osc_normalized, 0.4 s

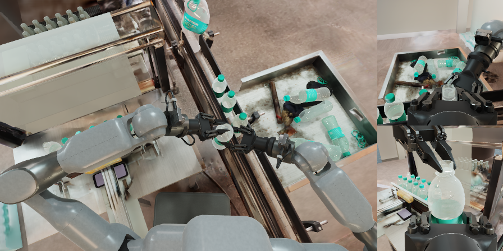R 408 -99 388, 34 85 -40, 93 -37 0, 59. L 405 -98 485, 19 -85 -48, -98 -22 0, 26. Camera 116 27 1228, 37 1 -93, 2 -100 0

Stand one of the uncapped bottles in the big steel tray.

[0.000, 0.000, 0.001, -0.001, 0.002, -0.001, 0.59, -0.007, -0.003, 0.003, -0.006, 0.011, 0.000, -0.24]
